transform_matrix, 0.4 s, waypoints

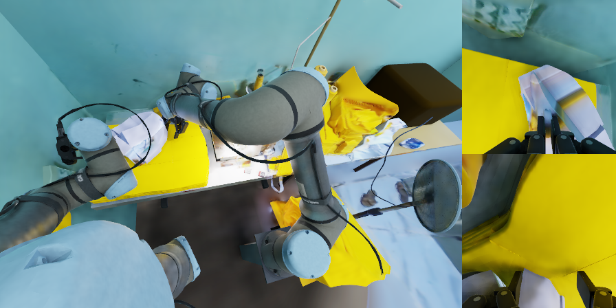R 598 118 56, -38 43 -82, -75 -66 1, 64. L 477 340 153, 42 37 -83, 87 8 48, 9. Camera 69 4 740, 46 -19 -86, -22 -97 10
right matrix: 0.537 -0.751 -0.383 0.598 -0.616 -0.660 0.430 0.118 -0.576 0.005 -0.817 0.056; gripper: 0.064
left matrix: -0.248 0.871 0.423 0.477 0.925 0.083 0.371 0.340 0.288 0.483 -0.827 0.153; gripper: 0.009

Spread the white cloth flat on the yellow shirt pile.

right matrix: 0.538 -0.751 -0.382 0.595 -0.616 -0.660 0.429 0.115 -0.575 0.005 -0.818 0.056
left matrix: -0.249 0.873 0.419 0.474 0.924 0.085 0.373 0.335 0.290 0.480 -0.828 0.153; gripper: 0.000
